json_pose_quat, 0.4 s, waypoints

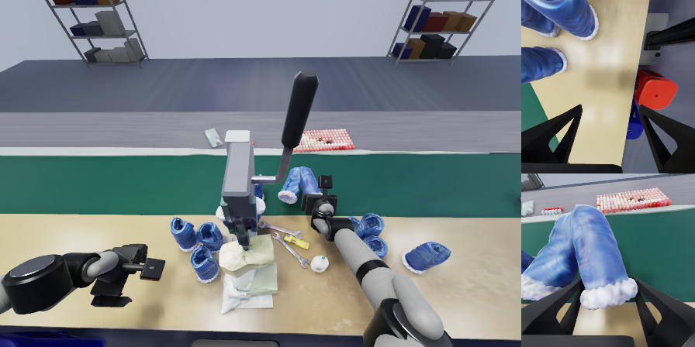R 608 -344 98, 82 4 -57, -1 -100 -7, 73. L 297 179 164, -1 -2 -100, -100 -1 1, 89. Camera 172 -161 739, 65 3 -76, 2 -100 -2
{"right": {"position": [0.608, -0.344, 0.098], "rotation": [0.031, -0.887, 0.020, -0.460], "gripper": 0.073}, "left": {"position": [0.297, 0.179, 0.164], "rotation": [0.011, 0.710, -0.705, 0.002], "gripper": 0.089}}

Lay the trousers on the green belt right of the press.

{"right": {"position": [0.626, -0.343, 0.065], "rotation": [0.012, -0.882, 0.153, -0.446], "gripper": 0.033}}
